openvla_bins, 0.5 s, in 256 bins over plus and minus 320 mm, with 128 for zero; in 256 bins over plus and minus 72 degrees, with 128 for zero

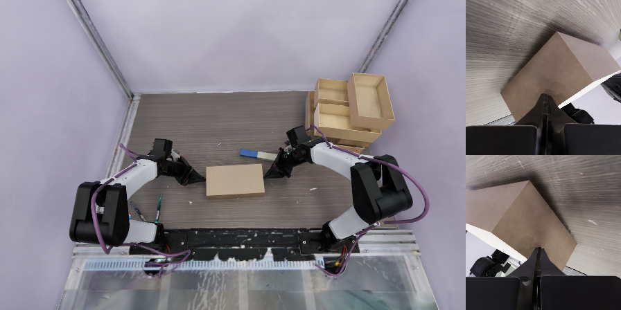R 133 79 865, -56 34 75, 72 65 24, 0. L -122 91 866, 62 18 77, 52 -83 -22, 0. Camera 856, -3 -49 -87

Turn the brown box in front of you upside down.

137 131 129 132 122 124 0 120 130 129 129 133 131 0
